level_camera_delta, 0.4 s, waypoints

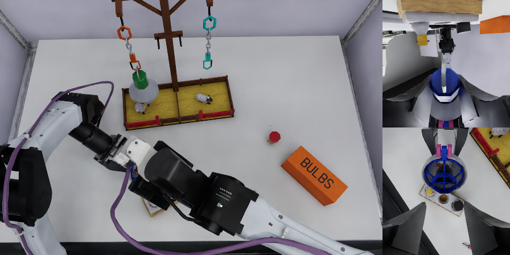R -86 666 147, -60 69 40, 51 -6 86, 59. L -160 772 198, 70 58 -41, 53 -5 85, 36. Camera 899, -2 93 37, 100 2 0

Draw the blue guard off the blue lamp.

R484517510498502497501 L500500500500500500464
